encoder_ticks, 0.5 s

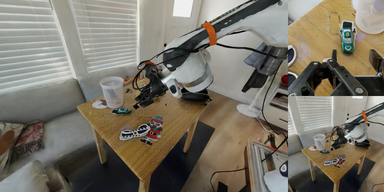R joints 21 7 -5 -123 76 168 95, 666 164 60, 62 40 -67, 54 -84 0, 58. Camera 384 514 376, 48 -70 -52, -82 -57 1
2290,2133,1989,648,2913,3954,3126,58

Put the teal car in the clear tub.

2289,2132,1990,653,2911,3952,3127,59
